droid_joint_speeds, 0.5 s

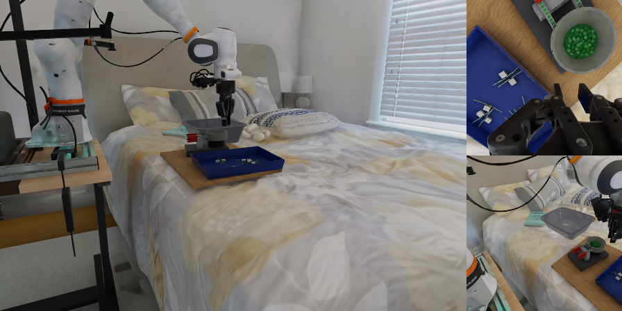R joints -11 25 -7 -117 6 143 22, 573 -176 163, 2 2 -100, 69 72 3, 29. Camera 164 -1309 344, 35 90 -25, 93 -36 0

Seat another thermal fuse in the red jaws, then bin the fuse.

[-0.24, 0.20, 0.03, 0.19, 0.03, 0.01, -0.51, 0.68]
